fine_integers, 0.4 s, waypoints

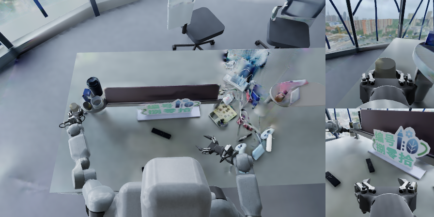R 364 -277 173, 56 59 -57, 72 -69 0, 89. L 690 623 69, 84 34 -42, 38 -93 1, 64. Camera 17 -2 1394, 44 -3 -90, -4 -100 1
36401,-27677,17278,-23006,-9842,-11956,8887,69034,62327,6904,-24360,-4855,-15685,6381

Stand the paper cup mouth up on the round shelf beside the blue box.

36410,-27690,17281,-23008,-9847,-11950,8908,63505,61091,8695,-24318,-4767,-15748,5146
